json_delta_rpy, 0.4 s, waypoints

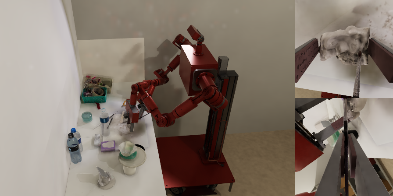R 401 140 131, 43 83 -35, -50 -10 -86, 4. L 468 174 82, 13 3 -99, 21 -98 0, 68. Camera 500 1558 1260, -9 -82 -56, -99 11 0

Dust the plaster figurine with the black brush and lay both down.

{"right": {"position": {"x": 10.1, "y": 19.0, "z": -3.8}, "rotation": {"roll": -0.7, "pitch": 0.5, "yaw": 0.2}, "grip": 0.00}, "left": {"position": {"x": -0.2, "y": 0.2, "z": -0.1}, "grip": 0.28}}
